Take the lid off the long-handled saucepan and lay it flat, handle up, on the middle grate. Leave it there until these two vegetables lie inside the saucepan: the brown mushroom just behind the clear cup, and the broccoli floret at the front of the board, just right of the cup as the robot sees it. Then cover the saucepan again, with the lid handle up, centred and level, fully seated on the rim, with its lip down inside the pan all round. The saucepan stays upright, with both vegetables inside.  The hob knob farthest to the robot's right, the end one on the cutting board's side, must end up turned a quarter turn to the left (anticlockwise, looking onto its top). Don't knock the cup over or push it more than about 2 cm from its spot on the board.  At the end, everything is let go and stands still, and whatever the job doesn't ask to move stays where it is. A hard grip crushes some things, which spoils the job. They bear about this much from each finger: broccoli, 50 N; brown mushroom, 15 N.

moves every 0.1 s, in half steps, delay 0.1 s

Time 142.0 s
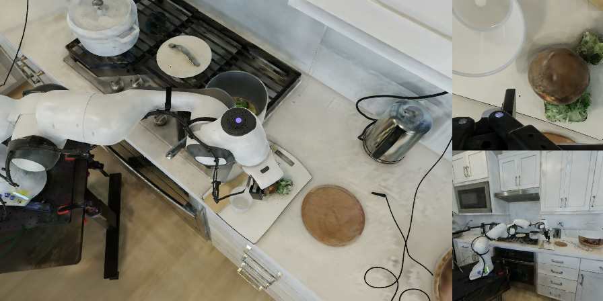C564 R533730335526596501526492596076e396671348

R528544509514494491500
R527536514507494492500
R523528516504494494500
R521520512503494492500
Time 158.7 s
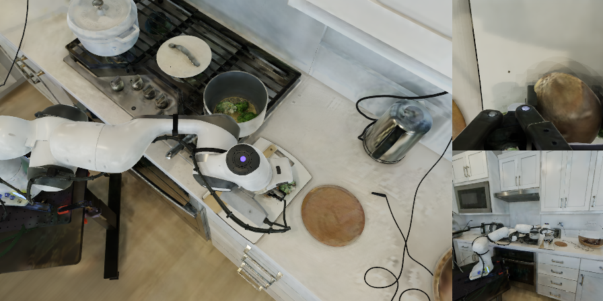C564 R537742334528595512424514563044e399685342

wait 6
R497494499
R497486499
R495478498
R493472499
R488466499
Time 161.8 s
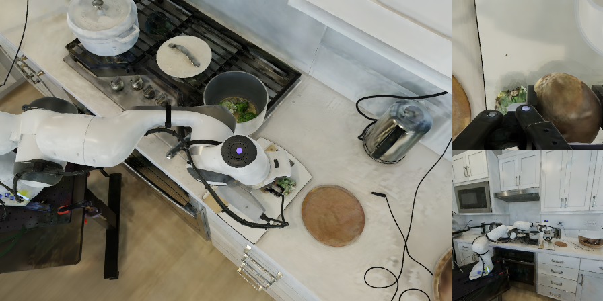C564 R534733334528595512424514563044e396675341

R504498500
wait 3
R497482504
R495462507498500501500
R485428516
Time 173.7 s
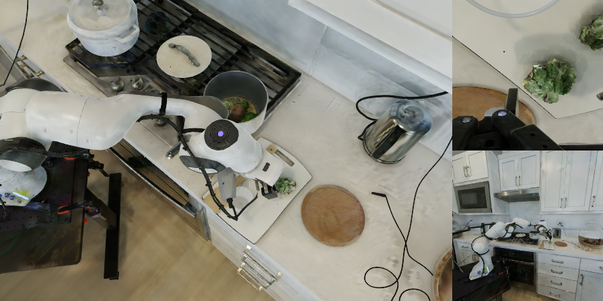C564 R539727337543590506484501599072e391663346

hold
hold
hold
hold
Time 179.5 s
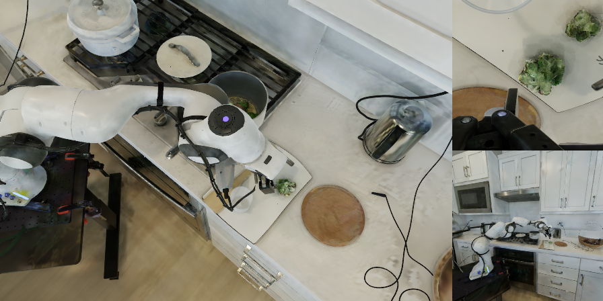C564 R536720338537593504493499600072e392663347

hold
hold
hold
hold
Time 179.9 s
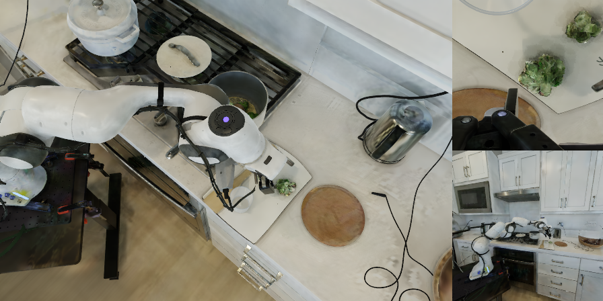C564 R536720338537593504493498600072e392663347

hold
R510518497498496496500
R522534496498492492500
R536554492496488487500
R547566491495484480500
R549570492495484480500
R545566496499484483500
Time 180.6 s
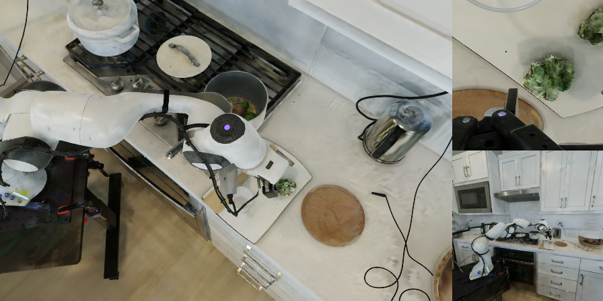C564 R540727336540591503490501600072e394667347

R539552499498486487500
R537540502501488488500
R539530503501492488500
R539528503501492488500
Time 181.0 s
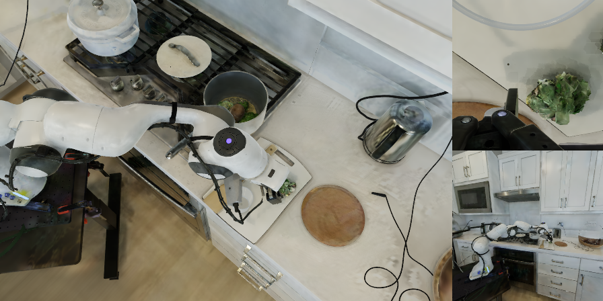C564 R544737336543590504486502599072e396673346

R539526503500494491500
R539524503500494491500
R533516504500494491500
R525508506501494493460
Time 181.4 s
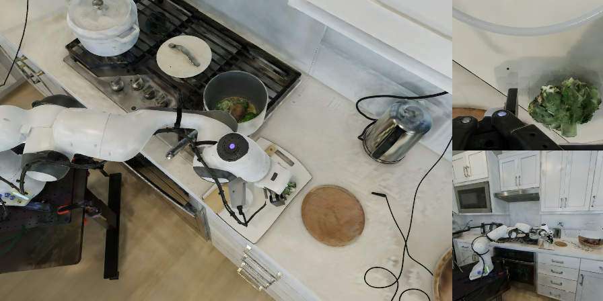C564 R547742336545589504486503599072e398679346

R518500505500494496460
R513494505500494496460
R512494506500494496460
R507496505501494497460
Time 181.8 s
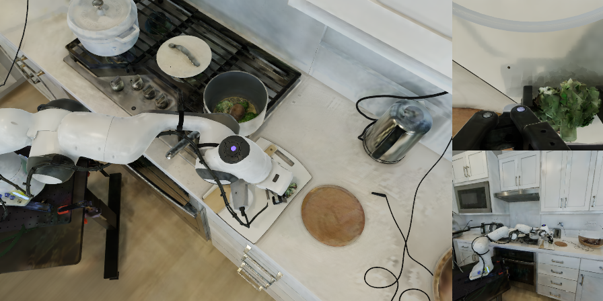C564 R549743336546589504486503599049e399683346

R505496506501496497460
R504498503502496499460
R501500502500498500460
R495500498500500500460
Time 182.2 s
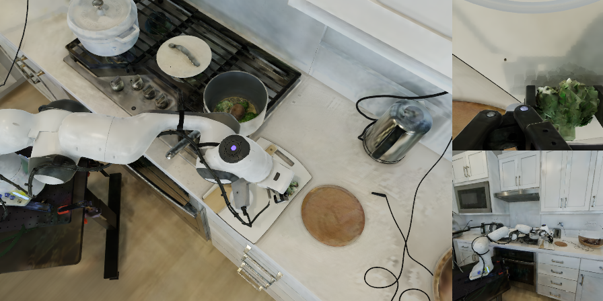C564 R550742336547588505483503599046e399684346

R488500497
R480498496
R476498496
R476496496
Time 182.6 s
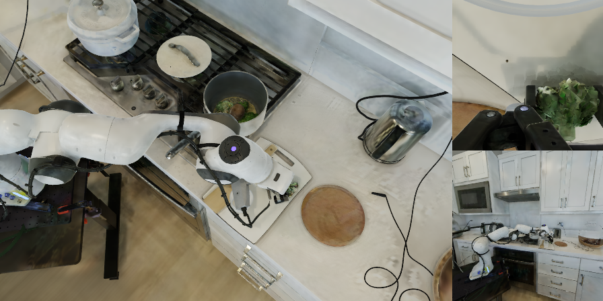C564 R550743336547588505483503599046e399684346

R471494499
R466494499
R469494499
R471494500
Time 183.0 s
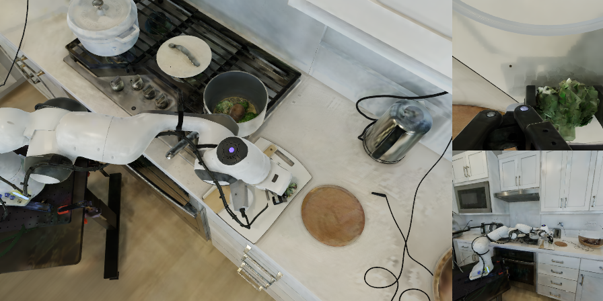C564 R548743335547588505483504599046e398681345

R477494502
R479494503
R478502504
R474516506503500505490
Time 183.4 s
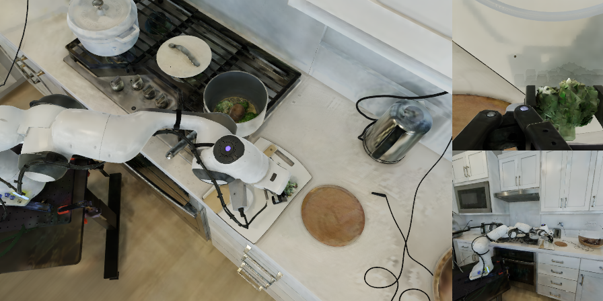C564 R548739335550587504484505599046e397677345

R472536507503498510490
R475550508503498510490
R481552507502498508490
R489540505501500506490
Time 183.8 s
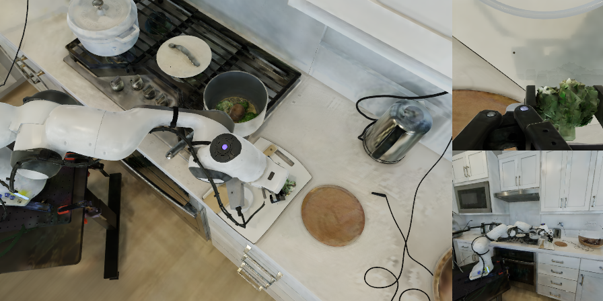C564 R546738335548587505483504599046e396673345

R496520502
hold
R506494499
R506494499
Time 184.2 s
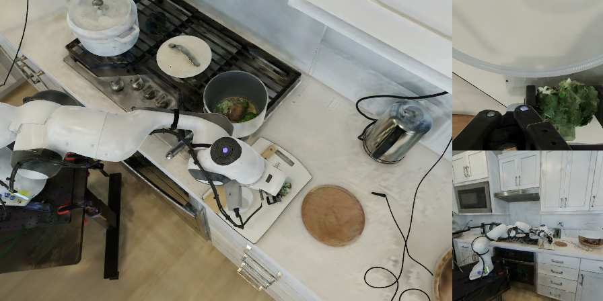C564 R544743336546589505483503599046e396673345

R506494499
R506494499
R506496499
R504498500
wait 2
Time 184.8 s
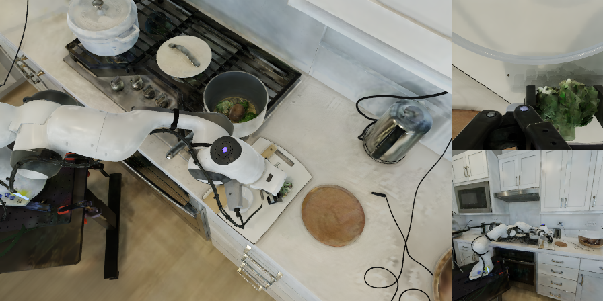C564 R545742335547588505483503599046e396673345

R503504501
R503504501
R503506501
R502510499
R500510500500500500522
R499508498500500500522
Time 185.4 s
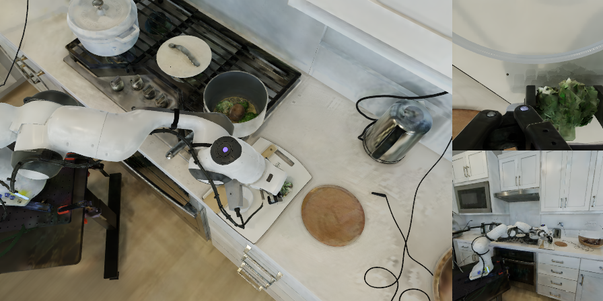C564 R545742336547588505483503599046e396673345

R502504499500500500523
R502500499500500500515
R502500499500500500506
hold
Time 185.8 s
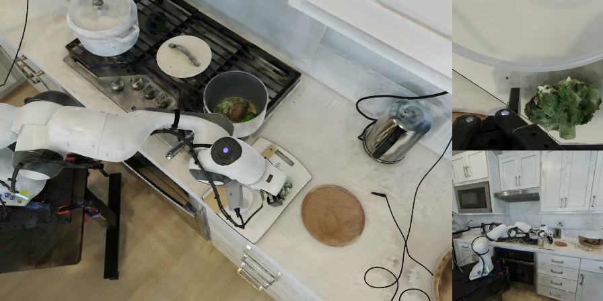C564 R545743336547588505483503599068e396674345

R490480498
R479456497
R467430500501502502500
R453410505
R436392515501506511500
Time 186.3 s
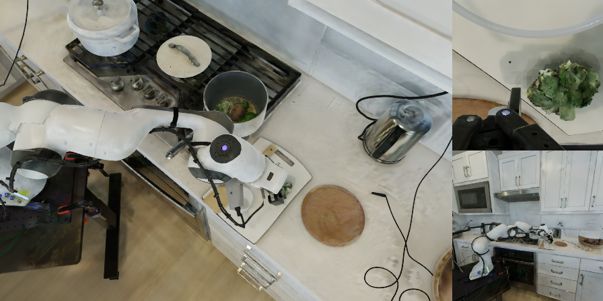C564 R546737335549587505483504599068e395671345

R422382526501508517500
R415376536501510521500
R413374537500512522500
R414386539500514522500
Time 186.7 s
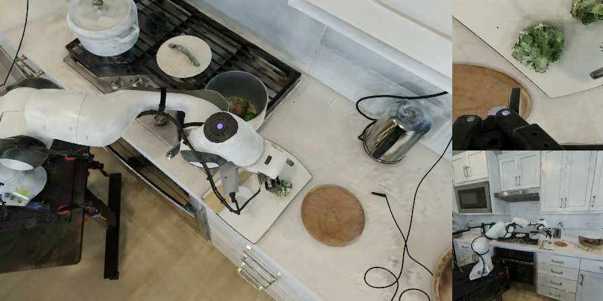C564 R541719340545589506485501599068e391662347

R417400540498516523500
R423420543497518521483
R430436544496518520483
R436452551497518517485
